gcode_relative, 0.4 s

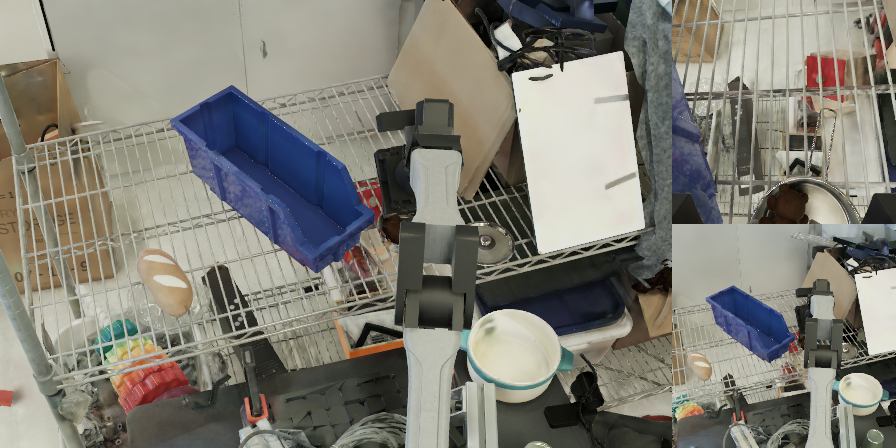R 581 -135 57, 59 15 -79, 9 -99 -12, 38. Camera -358 177 1116, 65 -15 -74, -22 -98 0

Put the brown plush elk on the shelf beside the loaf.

G91 G1 X2.6 Y-0.4 Z-11.3 A0.1 B0.2 C0.2 S38.3
